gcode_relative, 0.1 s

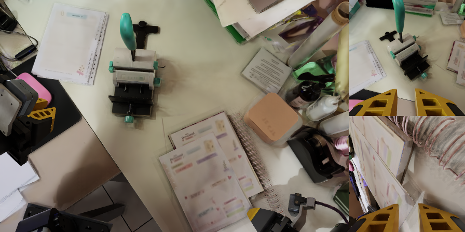R 139 -194 23, 34 71 -62, -29 -55 -79, 15. L 234 250 253, 73 -37 -58, -45 -89 1, 13. Camera 156 4 758, 23 5 -97, 23 -97 0

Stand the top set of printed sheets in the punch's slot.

T1 G91 G1 X0.9 Y0.1 Z-0.4 A0.0 B0.0 C0.0 S15.0
T2 G91 G1 X0.0 Y0.0 Z0.0 A0.0 B0.0 C0.0 S13.1
